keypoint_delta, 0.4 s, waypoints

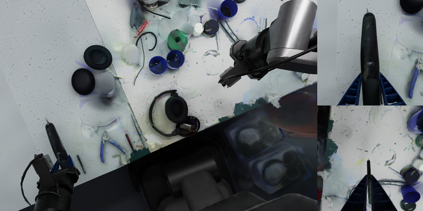R 307 700 122, 4 100 -5, -66 6 74, 6. L -263 783 -197, -16 86 48, 93 -3 37, 35. Camera 843, 7 100 -1, 100 -7 0

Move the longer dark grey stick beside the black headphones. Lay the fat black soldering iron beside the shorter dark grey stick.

R500500500496500505504500495 L487497484460504480525500506
